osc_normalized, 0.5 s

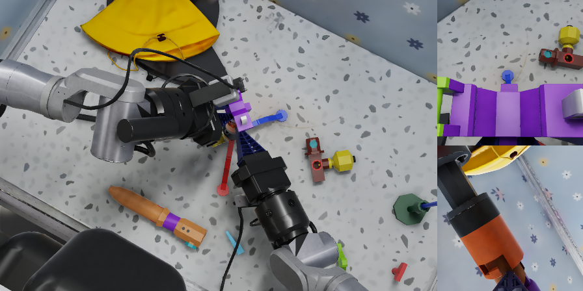R 421 -20 189, 56 80 -22, -64 58 50, 0. L 432 5 274, 53 -47 -71, -68 -74 -1, 14. Camera 191 -101 1317, 16 9 -98, 48 -87 0

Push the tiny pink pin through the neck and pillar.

[-0.028, -0.044, 0.016, 0.008, -0.017, 0.004, 1.00, 0.007, 0.000, 0.011, -0.006, -0.014, 0.000, 1.00]
